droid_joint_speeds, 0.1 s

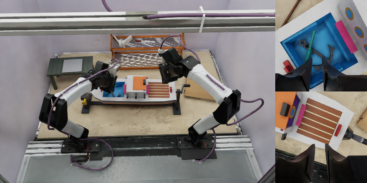R joints 40 68 79 -62 12 16, 232 -144 258, 60 23 -76, 34 -94 -2, 23. L joints -29 68 52 -29 2 2, 278 144 154, 59 -38 -72, -54 -84 0, 19. Camera -638 29 1172, 66 -2 -75, -4 -100 0

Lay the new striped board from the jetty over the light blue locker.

[0.00, 0.00, 0.00, 0.00, 0.00, 0.00, 0.75, 0.00, 0.02, 0.18, -0.13, 0.00, 0.00, 0.78]
